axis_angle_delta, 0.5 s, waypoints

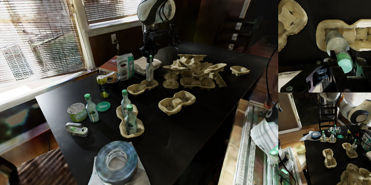R 630 -168 207, 0 0 -100, 31 95 0, 25. Camera 199 506 540, 50 -64 -58, -80 -59 -4

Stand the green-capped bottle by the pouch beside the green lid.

position: 11.2 17.0 -0.4; rotation: -0.28 -0.70 -0.65 0.3; gripper: 0.0
